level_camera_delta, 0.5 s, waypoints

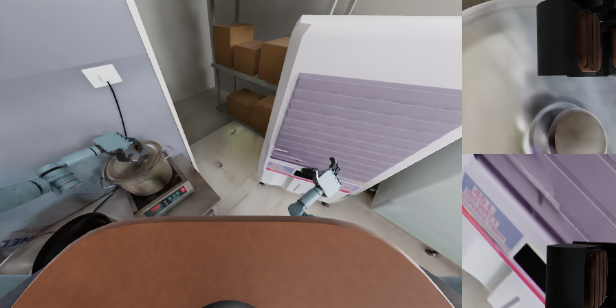R 457 620 398, -20 71 68, -97 -7 -22, 144, tips -79 -43 124, -125 -203 92, -100 -217 86, -14 -81 62, 5 -92 53. L -568 552 460, -26 96 -9, 5 11 99, 69, tips -75 69 111, -86 148 115, -63 162 113, -12 82 61, 8 92 54. Base. Camera 929, -1 77 64, 100 1 0

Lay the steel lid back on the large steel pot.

R500500500500500500501i500499499m500500500 L473448444499500500532t498493504i490522497m490522496r500500499l500500500
